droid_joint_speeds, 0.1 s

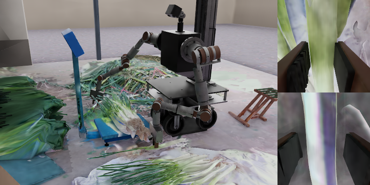R joints -72 51 102 -24 46 49 -93, 520 -718 30, 22 -4 -97, 78 -59 20, 43. L joints -79 -83 114 -113 -3 99 -32, 306 380 129, -1 -1 -100, -8 -100 1, 23. Camera 891 1684 1024, -32 -88 -34, -94 34 0

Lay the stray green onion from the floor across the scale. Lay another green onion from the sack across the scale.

[0.02, 0.01, 0.02, 0.08, 0.01, -0.05, -0.10, 0.42, 0.00, 0.00, 0.00, 0.00, 0.00, 0.00, 0.00, 1.00]
